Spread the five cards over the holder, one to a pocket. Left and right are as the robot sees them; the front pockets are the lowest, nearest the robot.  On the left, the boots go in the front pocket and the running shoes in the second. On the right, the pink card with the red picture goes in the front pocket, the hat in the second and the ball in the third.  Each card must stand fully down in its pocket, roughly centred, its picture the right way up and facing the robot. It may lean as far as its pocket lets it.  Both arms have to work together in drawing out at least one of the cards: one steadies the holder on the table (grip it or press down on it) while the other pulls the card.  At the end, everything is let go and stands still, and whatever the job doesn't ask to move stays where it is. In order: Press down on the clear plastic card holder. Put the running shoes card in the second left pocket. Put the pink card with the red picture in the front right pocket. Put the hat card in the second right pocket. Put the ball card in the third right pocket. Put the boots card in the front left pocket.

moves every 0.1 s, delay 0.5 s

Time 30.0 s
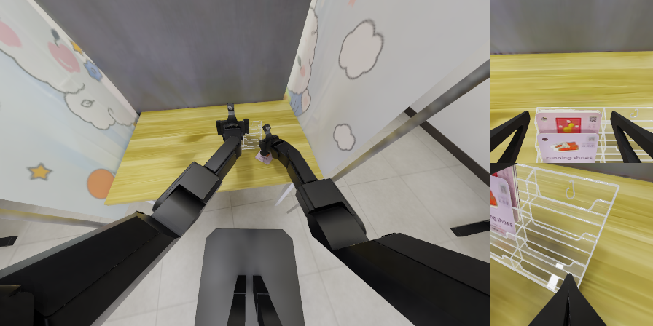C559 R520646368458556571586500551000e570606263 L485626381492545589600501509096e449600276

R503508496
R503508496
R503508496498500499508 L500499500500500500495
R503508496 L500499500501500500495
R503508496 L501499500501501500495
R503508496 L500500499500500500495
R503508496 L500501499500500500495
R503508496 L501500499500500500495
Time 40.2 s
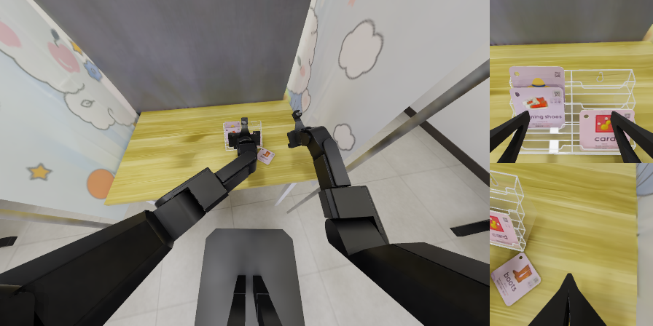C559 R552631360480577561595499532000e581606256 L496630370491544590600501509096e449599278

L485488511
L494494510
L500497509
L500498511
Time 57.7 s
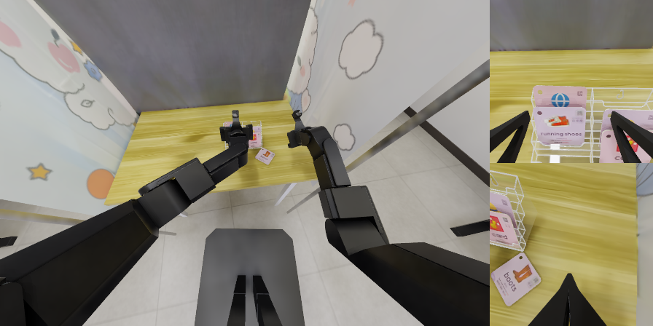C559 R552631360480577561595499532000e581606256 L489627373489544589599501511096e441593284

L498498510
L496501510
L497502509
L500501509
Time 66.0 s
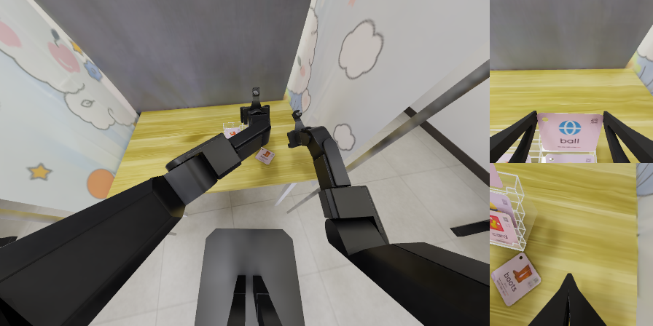C559 R552631360480577561595499532000e581606256 L510612388492540591600499509077e461582297

L499501502
L499501503
L497501504
L497499504
L498499503
L499500502
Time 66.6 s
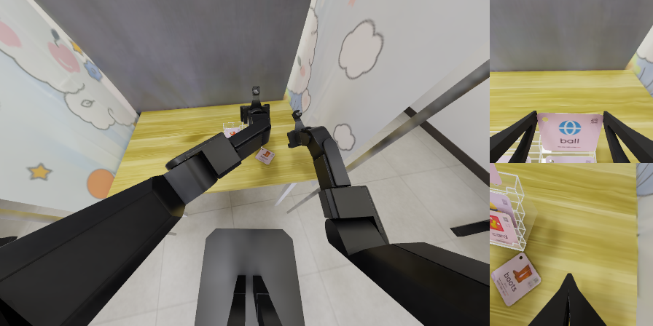C559 R552631360480577561595499532000e581606256 L510611389492539592600499509077e461582297

hold
hold
hold
hold
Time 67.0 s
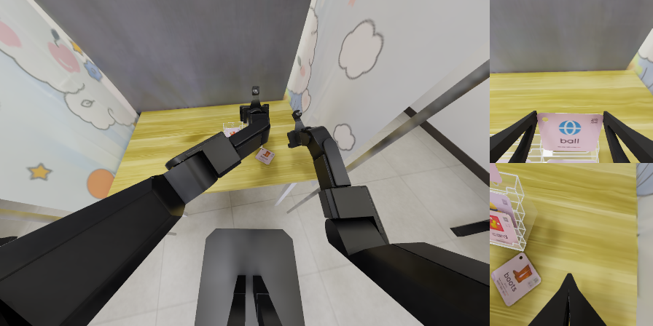C559 R552631360480577561595499532000e581606256 L509611390492539592600501509077e461581297

hold
hold
hold
hold
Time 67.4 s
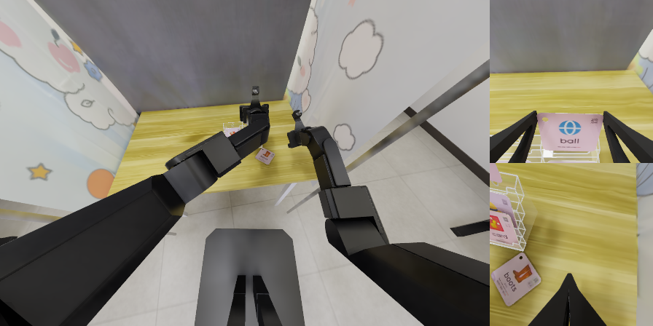C559 R552631360480577561595499532000e581606256 L509612390491539592600500509077e461581297

L500501499
L500502498
L501506496
L502510494
L501514493
L501519491
L502526488
L504527486
L505522488
L505523488
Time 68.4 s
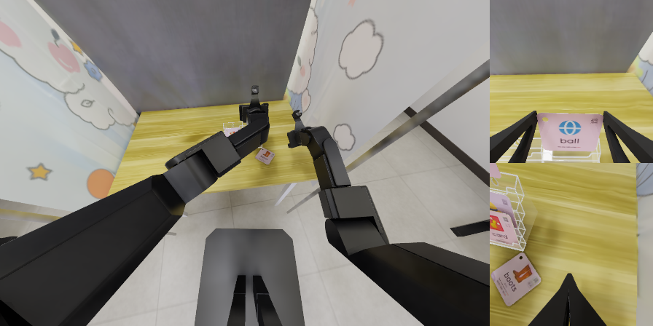C559 R552631360480577561595499532000e581606256 L508611391491537593600500509078e461582297

L505527486497500500500
L505529484496500500500
L505532483494501500500e503506494
L505533482494501500500e502506494
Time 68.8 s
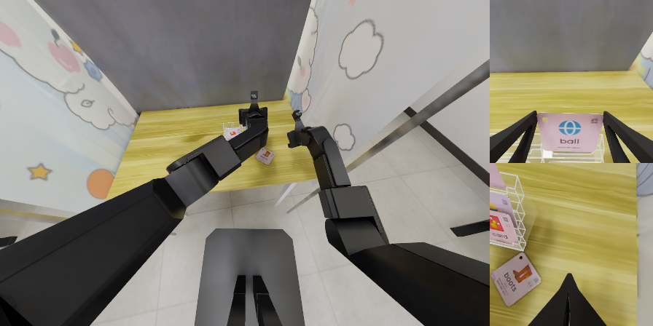C559 R552631360480577561595499532000e581606256 L508615389491535593600500510078e461583295

L502526486497501503500
L501515493
L501511495
L503509495
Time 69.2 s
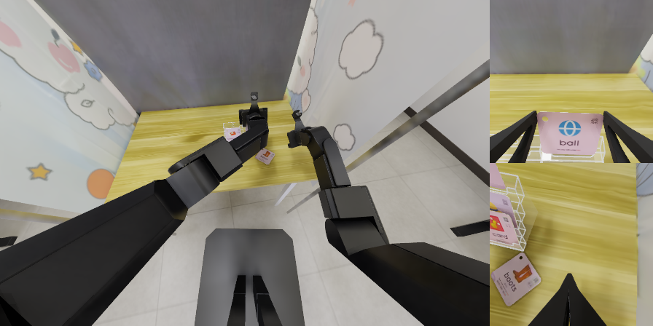C559 R552631360480577561595499532000e581606256 L509618388491536593599497511078e462584295

L504509494
L505508494
L505508494
L504507494
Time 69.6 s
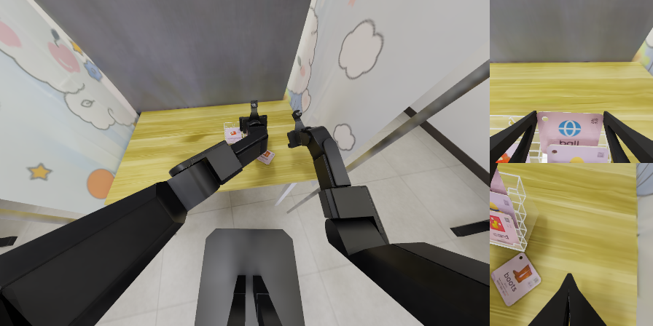C559 R552631360480577561595499532000e581606256 L508623386490537592599500510078e462585294

L505507494
L504506494
L503504496
hold
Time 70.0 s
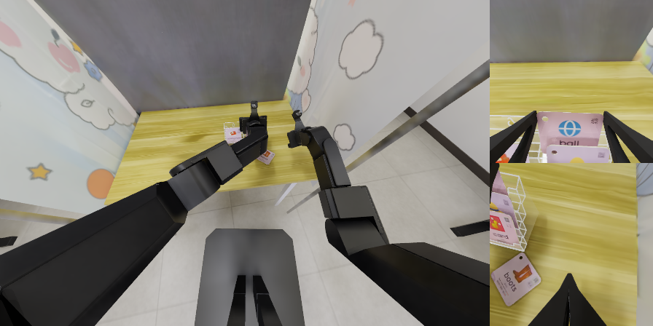C559 R552631360480577561595499532000e581606256 L508624386490537592599500510078e462585294

hold
hold
R502498485502501501490 L500499500500500500514
R505497471503501501500 L500499500500500500511
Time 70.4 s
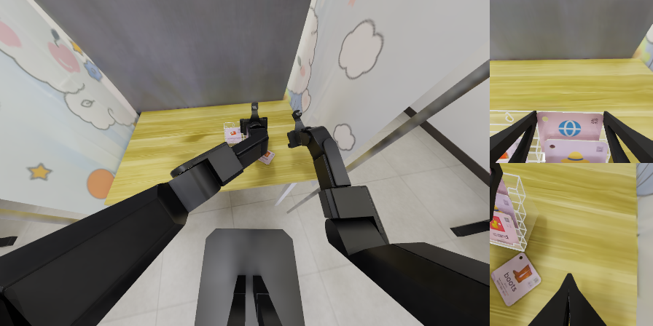C559 R552631360480577561595499532000e581606256 L509626385491539592600500510078e463586293

R507500458503501501500 L500499500500500500507
R507505469
R510500472502501500500 L500495494
R510495470503501501500 L501490487
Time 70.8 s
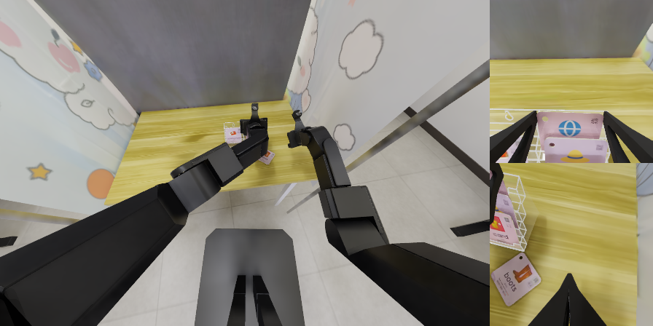C559 R552630360480576562595499532000e581607253 L509626385491539592600500510082e463586293

R511498458503501501500 L505485484
R509505469 L500491490
R508500472501501500500 L500496491497503501500
R509494470503502501500 L502499487493505502500
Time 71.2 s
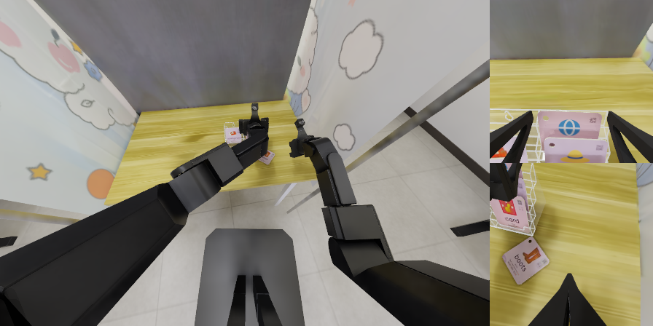C559 R552630349479574564595499532000e582610243 L509626384490539591599500511088e463586293

R511497458503502501500 L504494486494506503500
R508504468 L502491494498504502500e488491509
R505501486 L506493494494506502509e489486513
R504497499 L507495492489509504509
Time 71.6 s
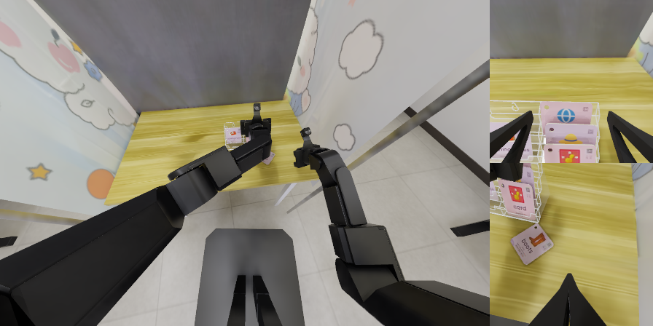C559 R555628338479571567595499531000e584611229 L511623378491543590600500509088e460587292

R504497500 L507494491488511504506
R504498500 L506498490487510504500
R504498500 L507499490487510504500
R503499499 L508499490486510504500
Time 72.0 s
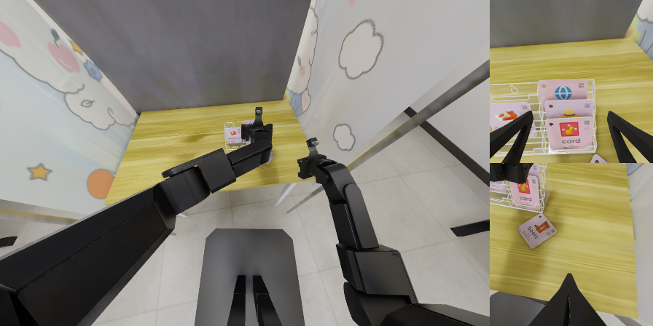C559 R556629327479570569595500530000e585610219 L514627371496555584600504502091e456585294

L506500491486510505500
L505501492487510505500
L504503493487509504500
L502506493486509505500
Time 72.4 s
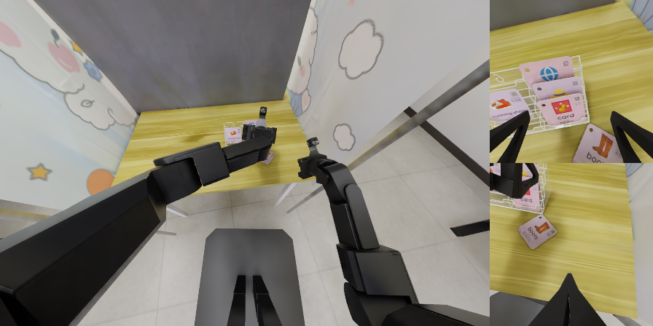C559 R557628327479569569596500530000e585610219 L518629365504572569599508486096e453579299

L501507495486508505500
L501507498486507505500
L500502502493504504500
L503501502494504503500
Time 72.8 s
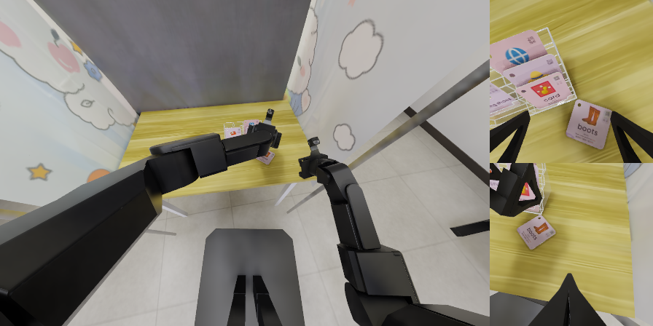C559 R557628327479569569596499530000e585610219 L523632357510586550595507468096e453574303

L504504498491506503500
L502504501492504504500
L500499504496502503500
L500498504497502502500
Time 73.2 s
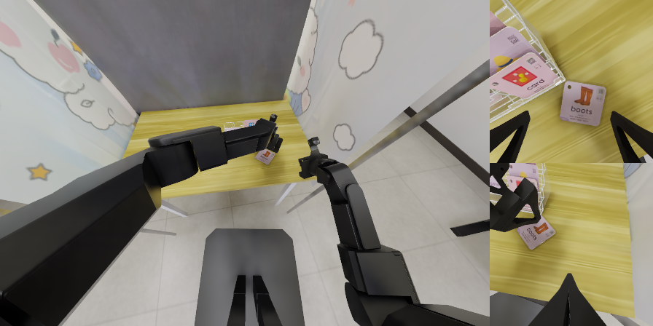C559 R557628327479569569596499530000e585610219 L524636354509595531590505457096e455570305

L500500502495503502500
L501501502495503502500
L502500502495502502500
L501500502495502503500
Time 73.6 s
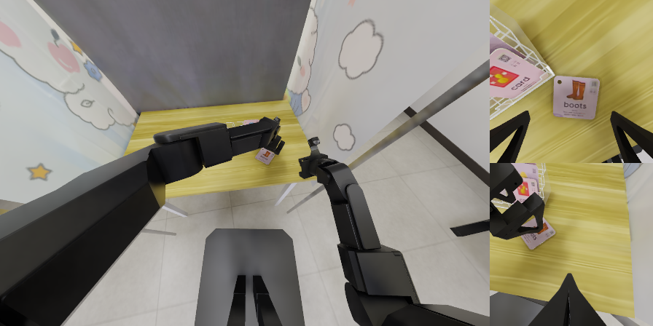C559 R557628327479569569596499529000e585610219 L526639351508598520587503450096e458568306

L500498505497502502500
L499496506
L497496507
L497496506
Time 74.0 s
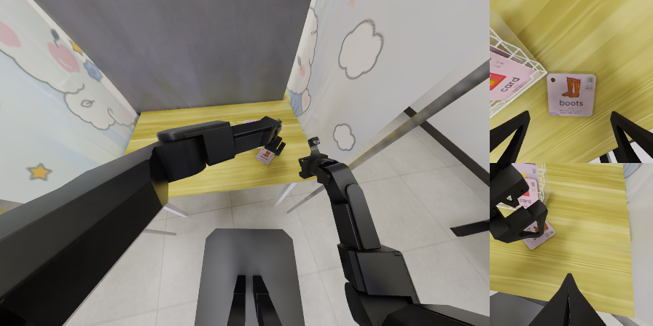C559 R557628327479569569596499529000e585610219 L527641349507599510584500446096e461567307

L498495506
L498495506
L498496505
L499498502
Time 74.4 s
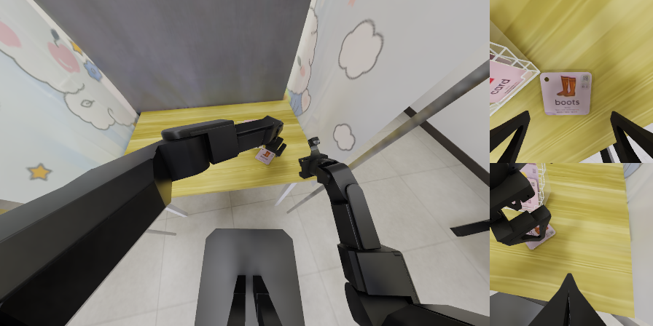C559 R557628327479569569596499529000e585610219 L528641348506600506583499444096e463566307

hold
hold
L500511500
L499519501500499500500
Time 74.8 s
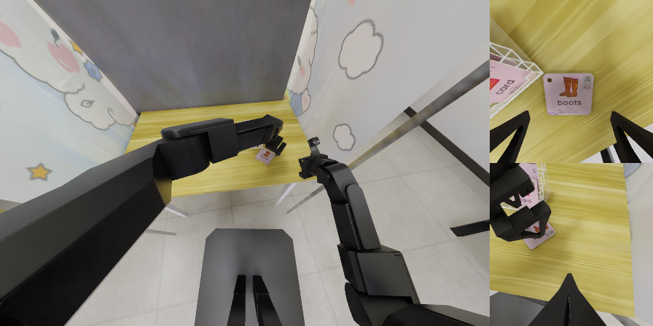C559 R557628327479569569596499529000e585610219 L527640349505600507583499444096e463566307

L499524499
L500519494
L500518492
L501516494
L501516495
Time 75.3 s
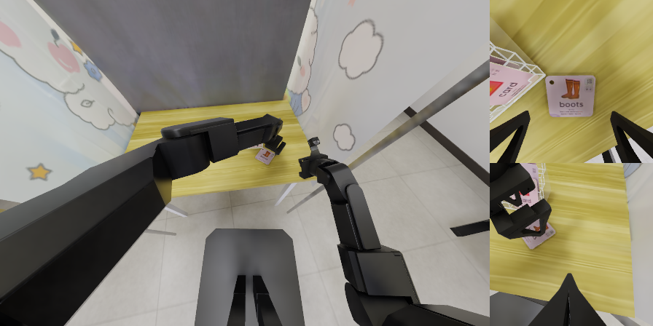C559 R557628327479569569596499529000e585610219 L527641351505600508583500444096e464566307

L502515493
L501514493
L501514492
L501514492
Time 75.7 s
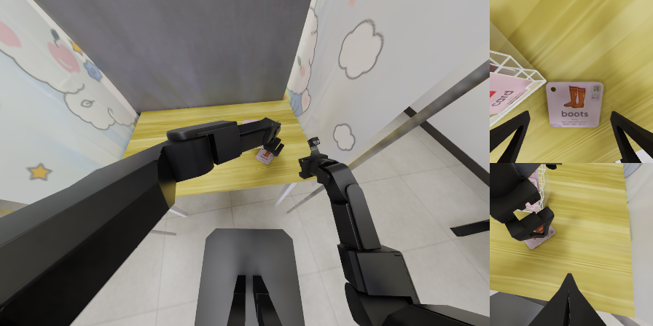C559 R557628327479569569596499529000e585610219 L526647352505600509583501445096e466567306

L501513492
L502510493
L502507493
L502506493
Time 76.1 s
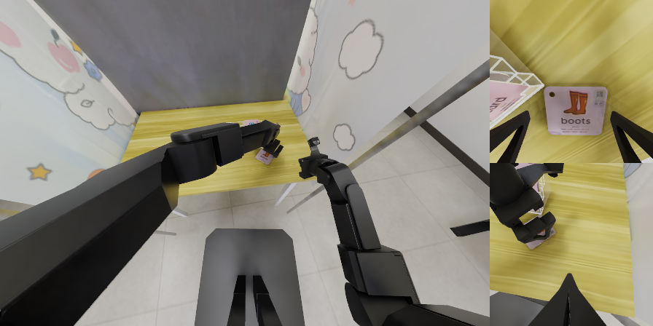C559 R557628327479569569596499529000e585610219 L526649352505600508583501445096e468568306

L503506493
L503506493
L503506493
L502505494
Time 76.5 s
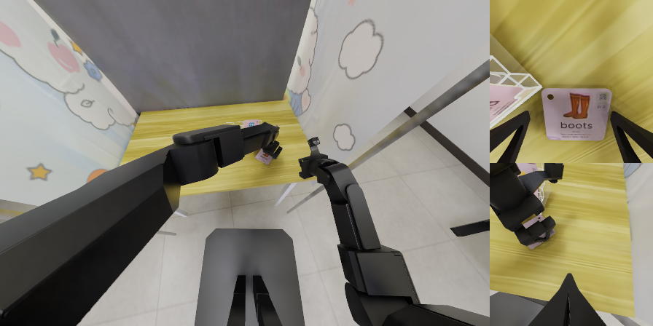C559 R557628327479569569596499529000e585610219 L526652352504600508584501445096e469569305

L501502497
hold
hold
L500500499500500500495
L500501499500499500495
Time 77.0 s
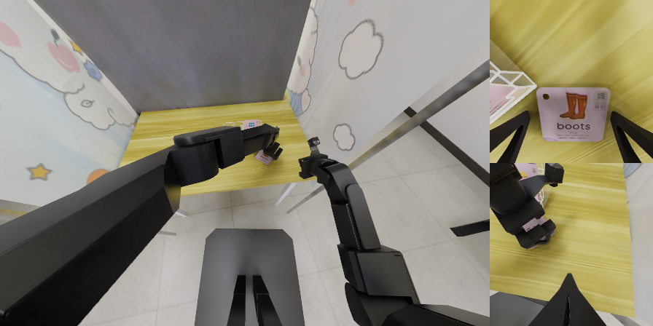C559 R557628327479569569596499529000e585610219 L526653350505600507583500445096e469569305

L499501500500499500495
L499501500500500500495
L500500500500500500495
L500500500500500500495
L499500500500500500495
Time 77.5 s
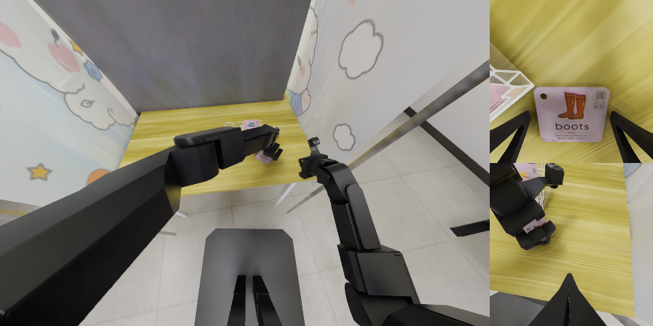C559 R557628327479569569596499529000e585610219 L527653350505600507584500445092e469570304

L499500500500500500495
L499501500500500500495
L500500500500500500495
L500500500500500500495
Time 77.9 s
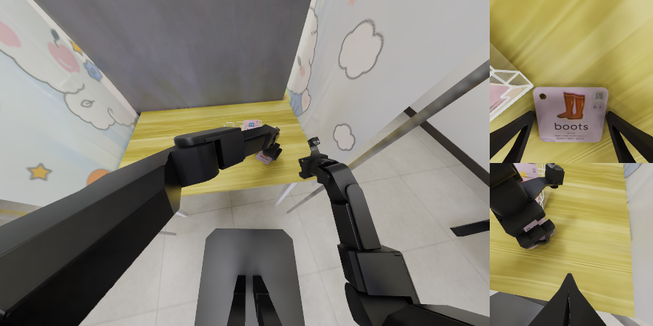C559 R557628327479569569596499529000e585610219 L527653350505600507584500445087e469570304

L500500500500500500495
L500500500500500500495
L499500500500500500495
L500500500500500500508
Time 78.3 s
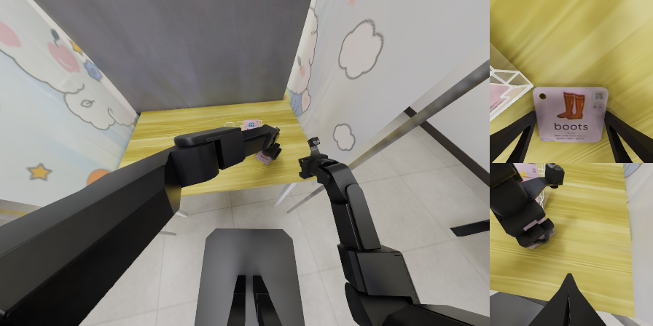C559 R557628327479569569596499529000e585610219 L527653350505600507584500445079e469570304

L498491501502499500500
L496481503504498499500
L492468506510496497500
L486459510516494496500
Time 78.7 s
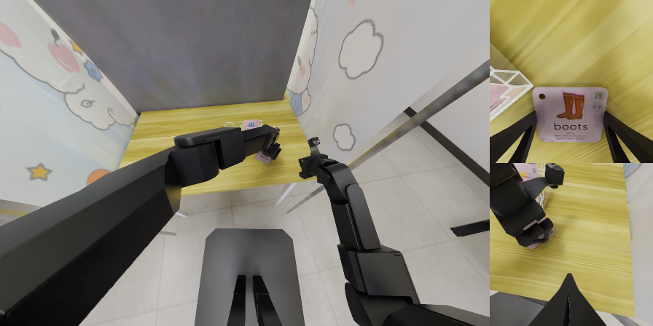C559 R557628327479569569596499529000e585610219 L527653350505600507584500445077e469570304

L487458508517495494500
L491461506517495493500
L491469505517494494500
L488478503516494494500
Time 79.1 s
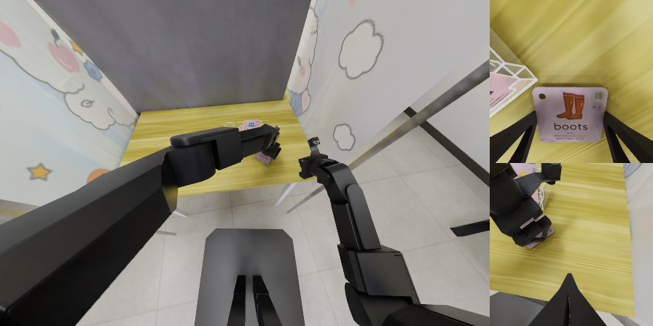C559 R557628327479569569596499529000e585610219 L524649351503599514587504451077e463570305

L483486503516494495500
L479488505516493495500
L479491506515492495500e481519482
L479492507516492495500e484521481
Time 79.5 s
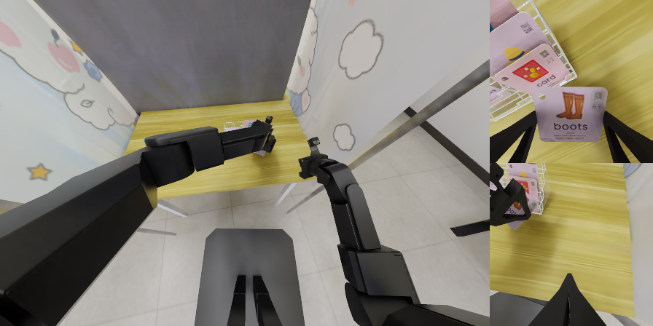C559 R557628327479569569596499529000e585610219 L518637354506593536591509461078e451571304

L479495506515491494500
L477494507515492495500
L476493509516491496500
L476493509516491496500
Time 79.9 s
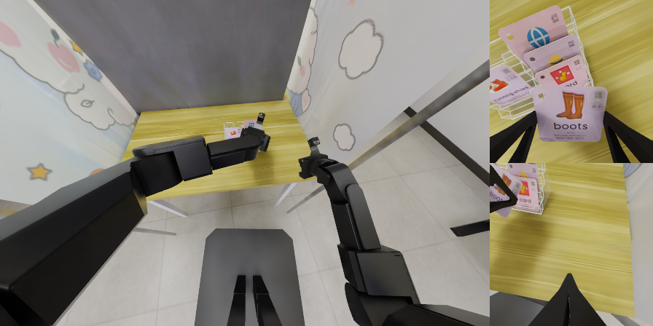C559 R557628327479569569596499529000e585610219 L510631358507579561596512474078e442577299

L476496508515491495500
L474495509516490496500
L472497510515490497500
L475499510513491497500
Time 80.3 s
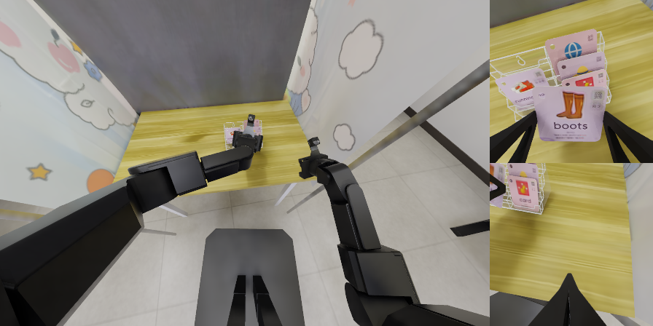C559 R557628327479569569596499529000e585610219 L502629360504562578599509488078e438585291

L482501508508493498500
L490503509505496499500
L498502511504499499500
L497504511503498499500
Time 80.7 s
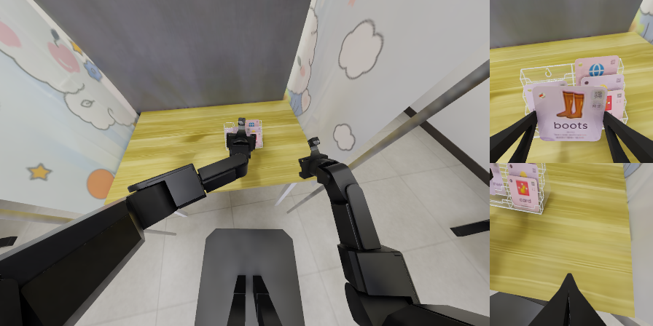C559 R557628327479569569596499529000e585610219 L494627363498542591600503500078e436592283

L495504509502498500500
L496505508501498500500
L498504508502499499500
L498504509502498499500
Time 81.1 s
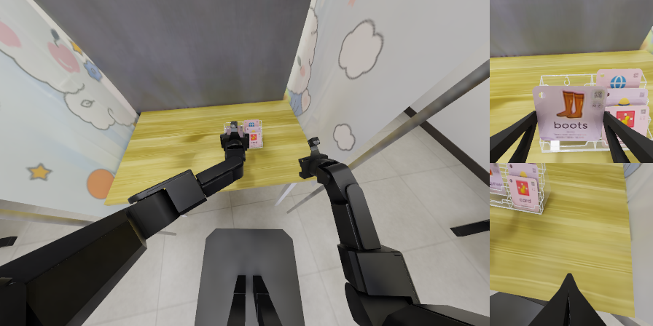C559 R557628327479569569596499529000e585610219 L489628366494532594600501506078e436596279

L497503507
L498502504
L499499503e503502498
L499498503e503502498
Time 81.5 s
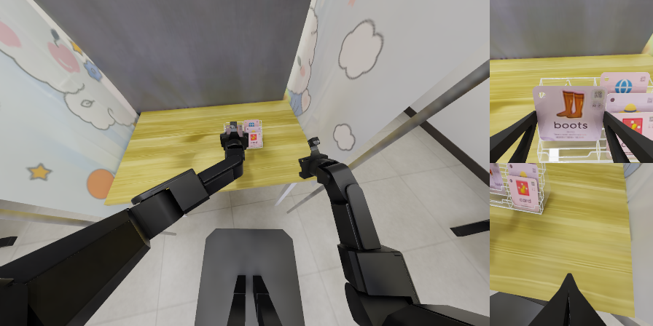C559 R557628327479569569596499529000e585610219 L488629369494529596600501506078e437596278

L500499502
L501499502
L501498502
L500498502
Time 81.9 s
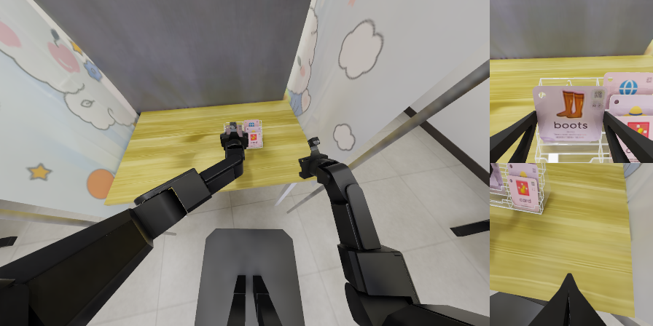C559 R557628327479569569596499529000e585610219 L487630370493528596600501507078e439597278

L500497503
L500497502
hold
hold
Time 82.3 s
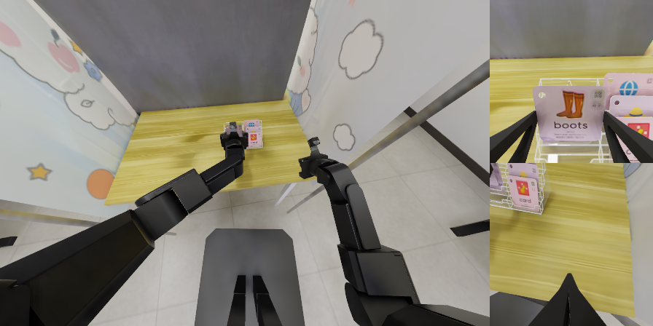C559 R557628327479569569596499529000e585610219 L487631370492528596600501508078e439597278

hold
L500505499
L499510497
L499516496
L498521493
L498519492
L498516493
L499513495
L500515495
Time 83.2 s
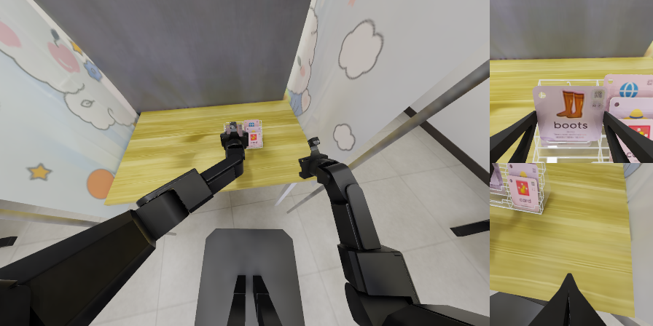C559 R557628327479569569596499529000e585610219 L488631371492526596600500508078e440597277

L500516494
L499513494
L498512495
L499512495
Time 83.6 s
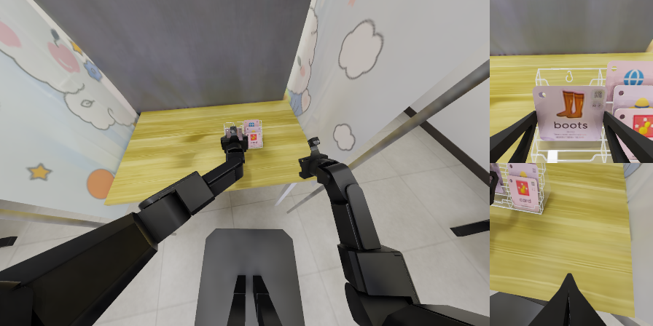C559 R557628327479569569596499529000e585610219 L487636370492527596600500508078e441599276

L499513495
L500511495
L499507496
L499505497
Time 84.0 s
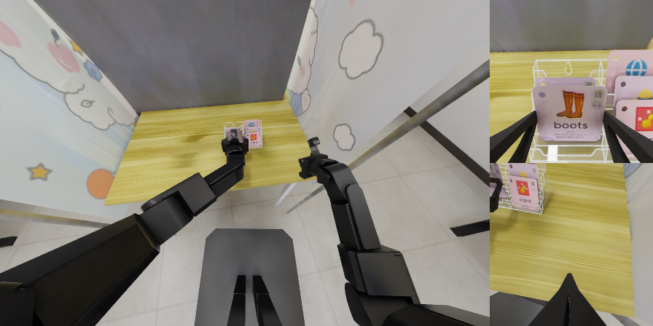C559 R557628327479569569596499529000e585610219 L488639369492527596600500508078e442600275

L499504497
L499504497
L499504497
L499504497
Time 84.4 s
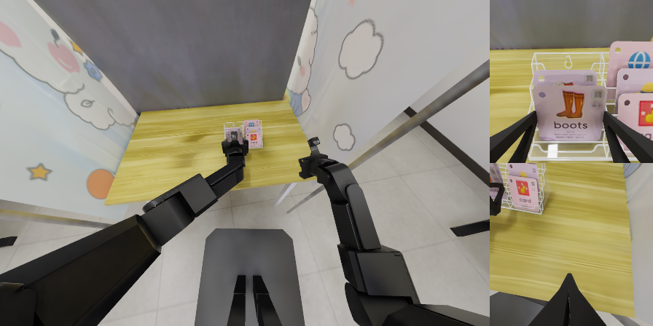C559 R557628327479569569596499529000e585610219 L488641368492527596600501508078e443600275

L499502498
hold
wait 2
L499500500501500500514
L499500500501500500511
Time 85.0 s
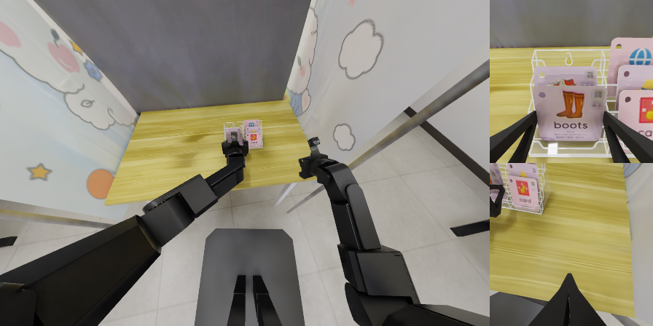C559 R557628327479569569596499529000e585610219 L488642368492528596600500508078e443600274

L499501499500500500507
hold
hold
hold
L501494491
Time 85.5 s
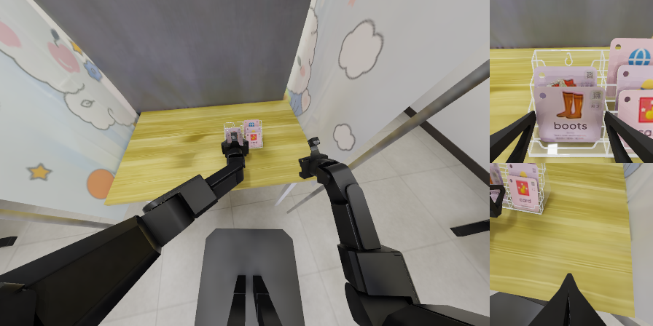C559 R557628327479569569596499529000e585610219 L488642368492527596600500508088e443600274

L502489481
L506482475
L507480475
L507484486502502499500
L506490496502502499500
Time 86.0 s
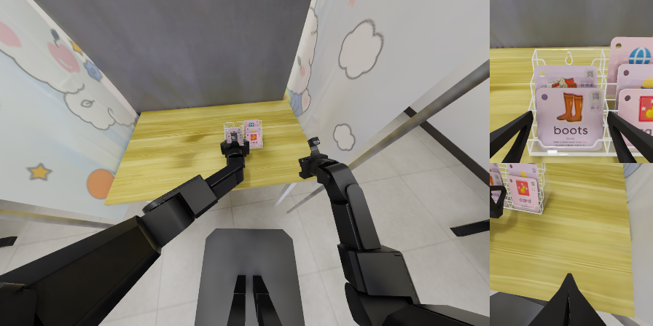C559 R557628327479569569596499529000e585610219 L487643367491528596600500509088e443601273

L503495501
L502496501
L502496501
L502496501
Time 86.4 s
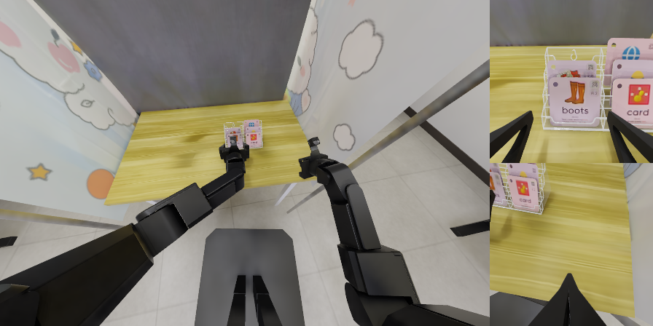C559 R557628327479569569596499529000e585610219 L487638358491529595600500510088e439602269

L502496501
L501496501
L500497501
L500498501
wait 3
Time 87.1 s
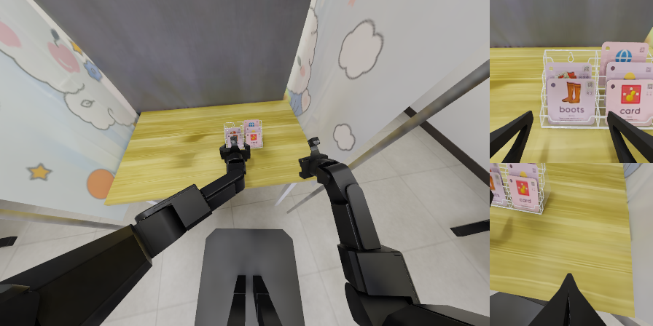C559 R557628327479569569596499529000e585610219 L488638358492528596600500509088e439603268

hold
hold
hold
hold
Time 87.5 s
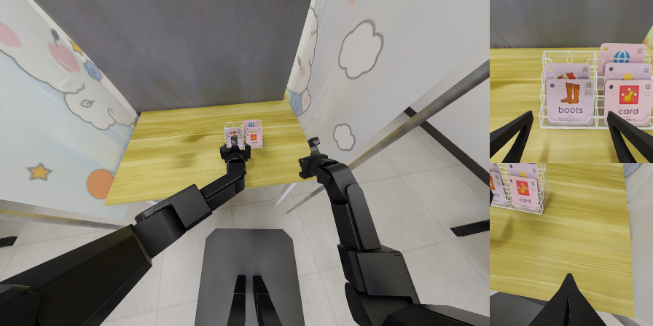C559 R557628327479569569596499529000e585610219 L488637358492528596600500509088e439603268

hold
hold
hold
hold
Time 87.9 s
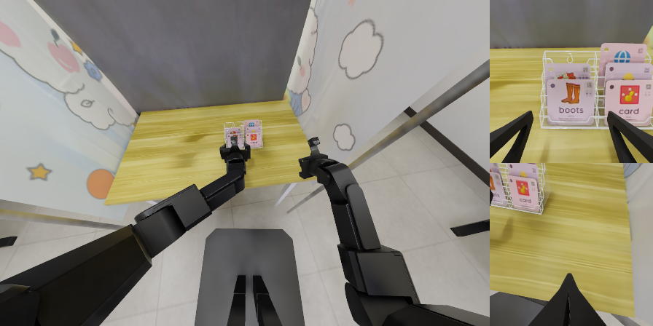C559 R557628327479569569596499529000e585610219 L488637358492528596600500509088e439603268

hold
